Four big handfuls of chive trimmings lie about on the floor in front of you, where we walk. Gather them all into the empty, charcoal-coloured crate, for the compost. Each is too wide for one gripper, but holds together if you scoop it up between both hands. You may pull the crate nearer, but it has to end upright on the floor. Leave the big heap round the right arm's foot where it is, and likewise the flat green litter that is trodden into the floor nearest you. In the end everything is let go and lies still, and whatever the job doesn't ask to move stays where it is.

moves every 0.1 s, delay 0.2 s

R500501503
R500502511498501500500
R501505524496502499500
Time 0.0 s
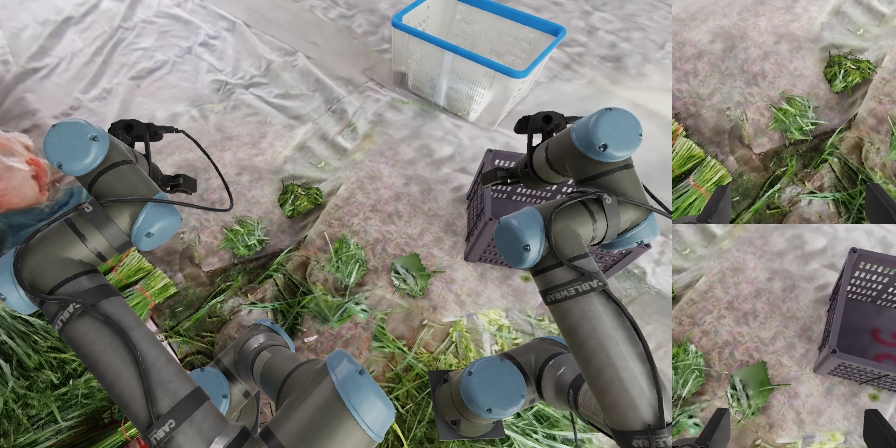C556 R591661385500588547600498504087 L409658378496587549600502503088

R502509537493503499500
R504516549492504499500
R507525559490505500500
R512535567489506500500
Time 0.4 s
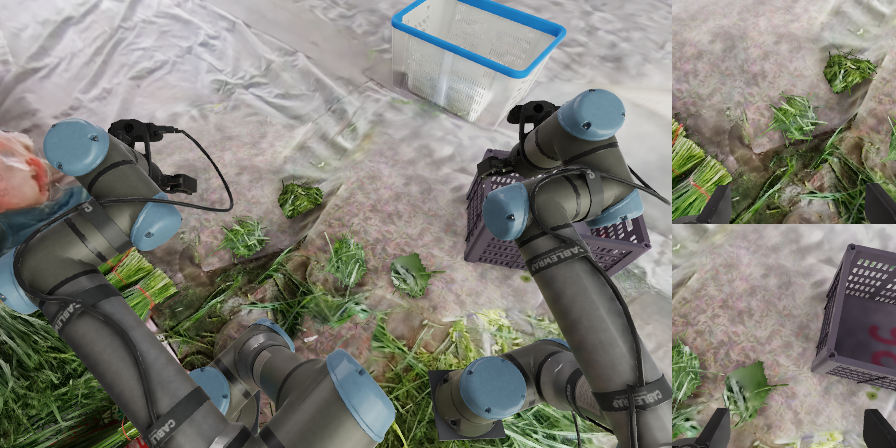C556 R592664397503591541600497501087 L409658378496587549600502503088

R518545573488506501500
R524556575488507501500
R530567574488507502500
R536577569488507502500
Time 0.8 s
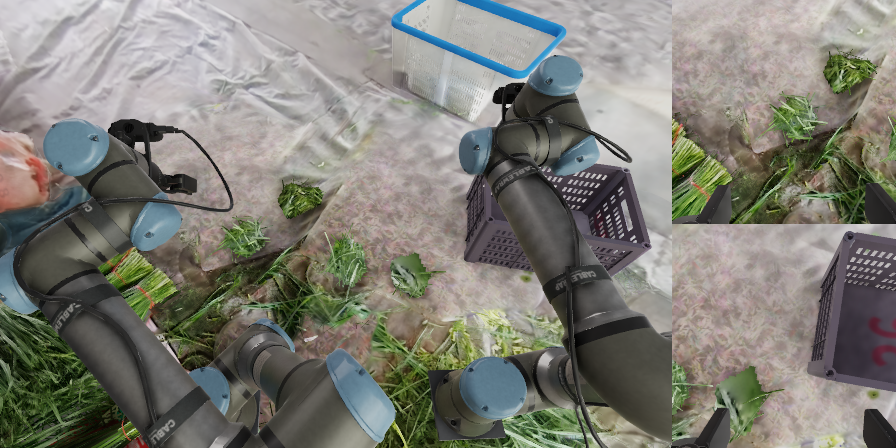C556 R598680423505596526600497494087 L409658378496587549600502503088

R540584562488506503500
R542587553489506503500
R541585543490506503500
R539580533491506503500
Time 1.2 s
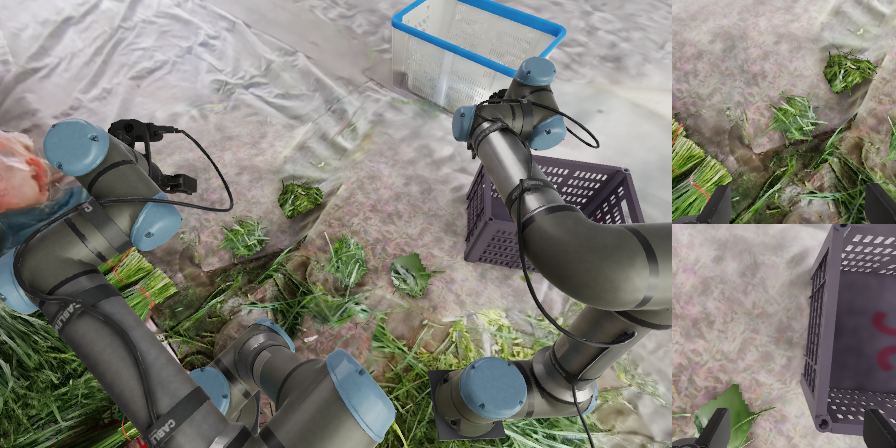C556 R611709446504599511599498486087 L409658378496587549600502503088

R533569524492505503500
R525554516495504502500
R516534509497502501500
R507515504
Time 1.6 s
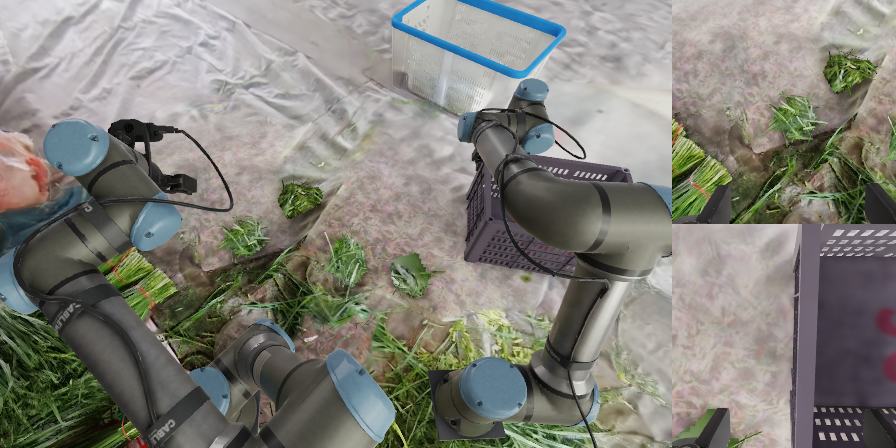C556 R624736456501600501598499479087 L409658378496587549600502503088

R502503502
hold
hold
hold
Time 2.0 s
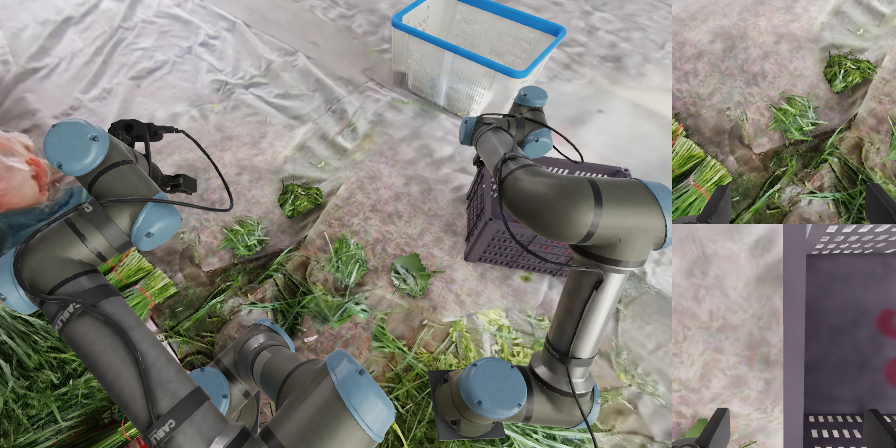C556 R625739457500600500598499478087 L409658378496587549600502503088

hold
R500506500500500501492
R500510500500500500492
R500513500500500500492
R500510500
R499509500500500500487
R499509500500500500487
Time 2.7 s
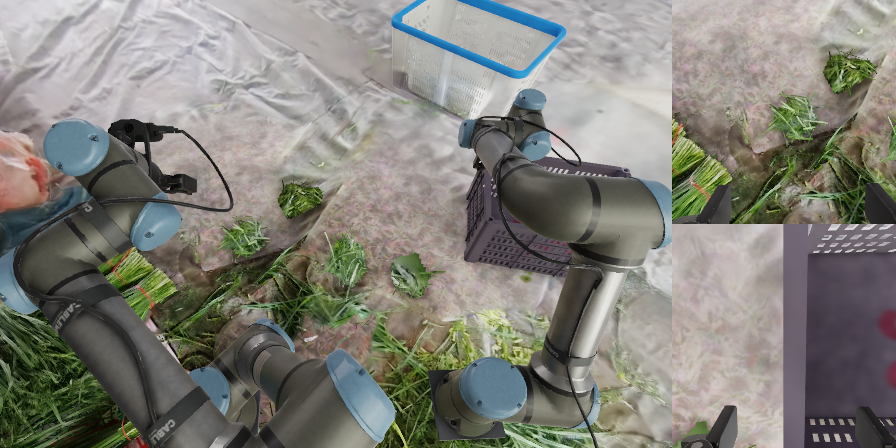C556 R626743457500600500598500478080 L409658378496587549600502503088

R499510499500500500487
R499509500
R499508500
R499506500
